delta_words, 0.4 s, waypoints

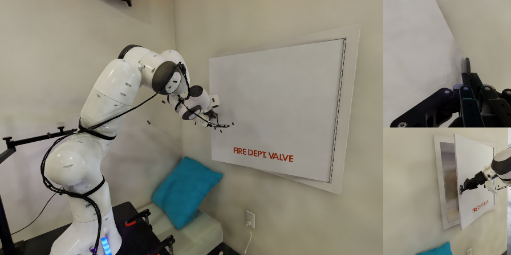R 111 184 1212, 27 49 83, -76 -42 50, 8. Camera 526, -1 20 98, 100 5 0

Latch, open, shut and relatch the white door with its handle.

R left 40 near 78 tipnear 4 ccw 7 tipright 3 close 8
